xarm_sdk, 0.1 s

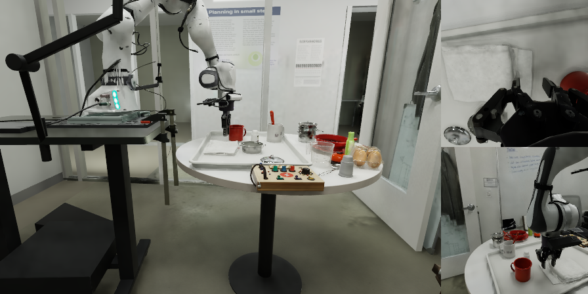R 465 130 66, 0 -1 -100, 22 97 -1, 49. Camera 414 -1073 293, 2 97 -24, 100 -2 0
arm.set_servo_cartesian([465.3, 130.0, 66.2, -179.6, 0.0, 167.0])
arm.set_gripper_position(469)

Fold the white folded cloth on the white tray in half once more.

arm.set_servo_cartesian([469.1, 129.5, 28.4, -180.1, -0.1, 167.0])
arm.set_gripper_position(378)
